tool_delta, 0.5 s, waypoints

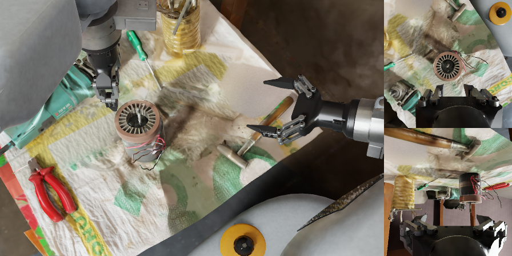R 122 792 464, -88 31 35, -37 0 -93, 101. L -140 741 446, 0 100 0, 3 0 -100, 42. Camera 962, 0 89 46, 100 0 0

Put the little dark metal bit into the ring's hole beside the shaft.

R500500500500500500501 L500500491500500501503
